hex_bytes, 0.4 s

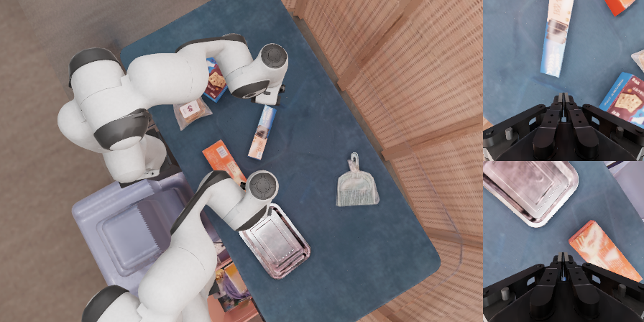R 55 1224 26, 1 100 0, -99 1 16, 1. L 81 1224 366, -1 100 0, -99 -1 13, 1. Camera 1383, 0 99 10, 100 0 0

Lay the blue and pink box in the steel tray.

66490595E7E37FD927FEC73F6D394F8057FF932FFE
